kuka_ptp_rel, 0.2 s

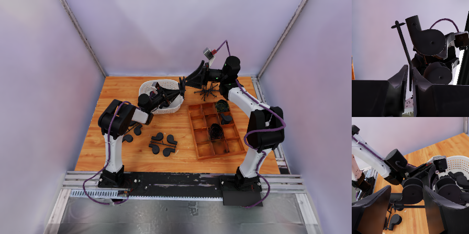R joints 14 108 83 33 -72 29, 412 -36 313, 8 100 4, 93 -6 -36, 50. L joints -21 123 57 82 33 -110, 429 12 213, 56 -79 22, 4 30 95, 4. Camera -110 -2 853, 51 3 -86, 2 -100 -2

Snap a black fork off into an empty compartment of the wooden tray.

R: PTP_REL {A1 0.06, A2 0.17, A3 0.11, A4 0.25, A5 -0.05, A6 0.11}
R: GRIP(49.7)
L: GRIP(0.0)
